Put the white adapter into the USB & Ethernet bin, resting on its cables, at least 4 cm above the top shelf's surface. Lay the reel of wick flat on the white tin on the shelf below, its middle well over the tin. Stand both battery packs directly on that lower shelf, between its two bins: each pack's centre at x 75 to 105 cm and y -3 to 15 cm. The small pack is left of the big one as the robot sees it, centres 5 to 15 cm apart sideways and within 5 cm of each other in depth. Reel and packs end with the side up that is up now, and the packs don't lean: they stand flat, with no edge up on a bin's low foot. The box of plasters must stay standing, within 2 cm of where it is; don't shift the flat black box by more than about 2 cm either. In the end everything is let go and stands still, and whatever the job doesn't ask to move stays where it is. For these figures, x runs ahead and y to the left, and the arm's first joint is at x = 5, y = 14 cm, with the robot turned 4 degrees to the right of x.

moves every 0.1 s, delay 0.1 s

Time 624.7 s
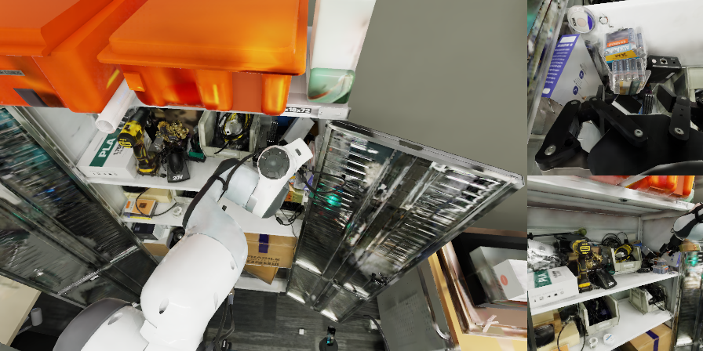C552 R520671398515577562403500523078e461603256

R500498514
R499498513
R498499511
R498500507
R499500503
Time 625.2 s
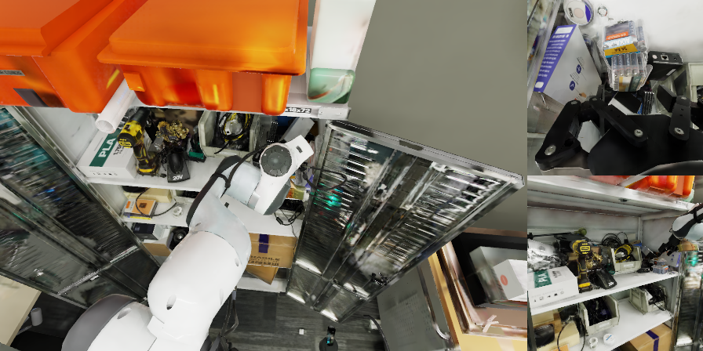C552 R520671402514576563402500522078e462605257

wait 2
R499499498
R499499498
R500499498
R500499498
R500499497
R500499497
R500499497
R501508501
R502517505
R503526508
R503532512
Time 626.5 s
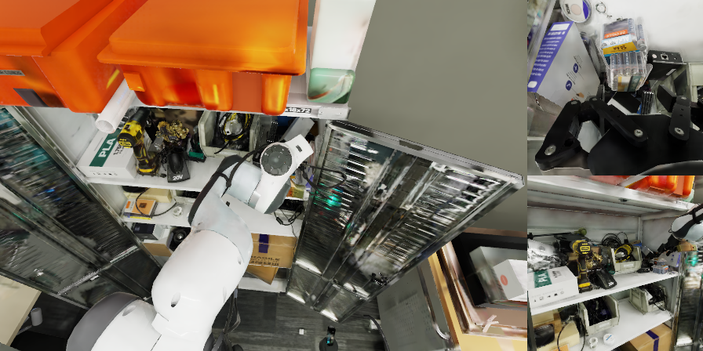C552 R520673403513577562402500521078e463606258

R504529514
R504524515
R504516514
R504509512
R504504511502502500500
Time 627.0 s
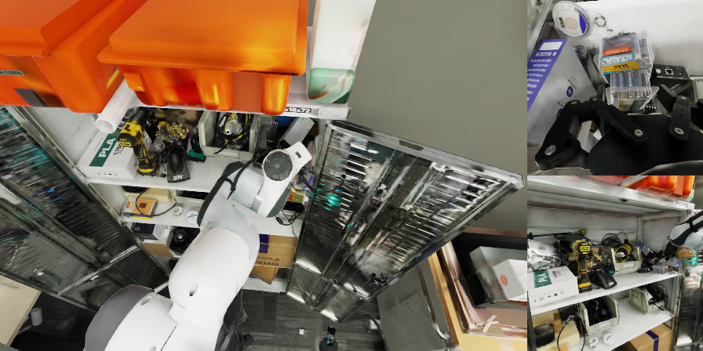C552 R520682404512578561402500519078e466608261

R503502509502502500500
R503501509502502500500
R502502508502503500500
R502502507502503500500
R502502507
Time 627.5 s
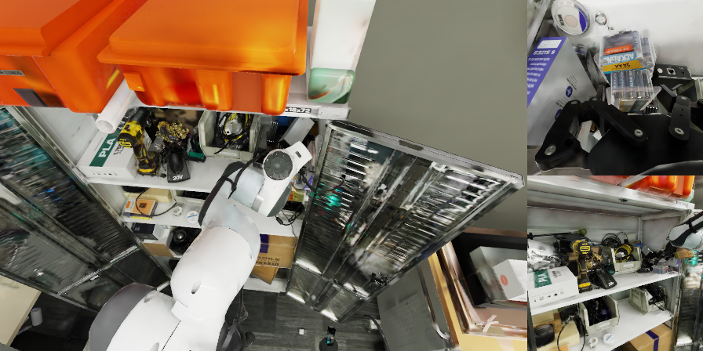C552 R521682405513578562402501520078e466609262

R501502505501501501460
R502501503501501500460
R502499501501501500460
R501499500500500500460
R499499499500500500460
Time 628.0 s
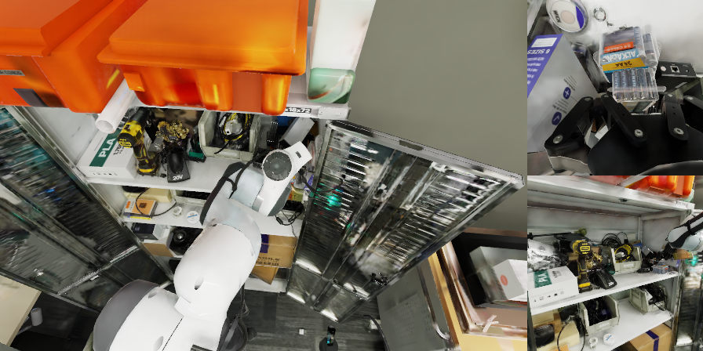C552 R522683407514577563402500522055e467610263

R499499499500500500460
R499499499500500500460
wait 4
R499494498
R498488497
R498479494
R497470491
R497473491
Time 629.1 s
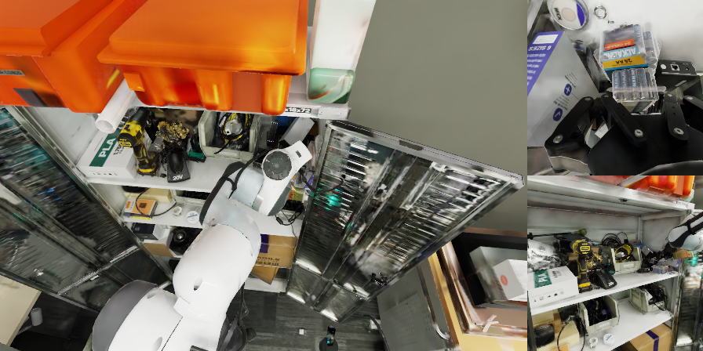C552 R522680407515576563402501522055e466609263

R497480491
R497489492
R498495494
R498497494
R498497495
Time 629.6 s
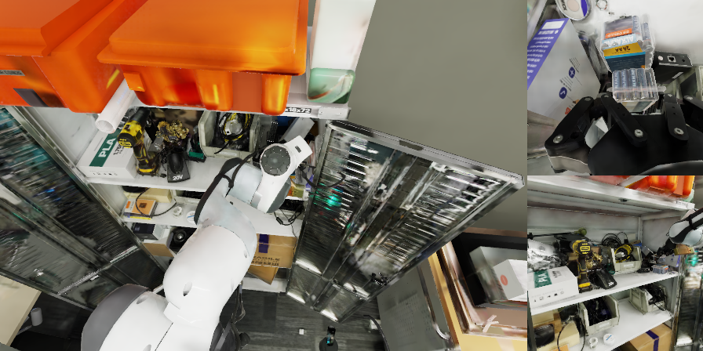C552 R521676406515576563402501522055e465608261

R498496496
R498497497
R498499498
hold
R500502499
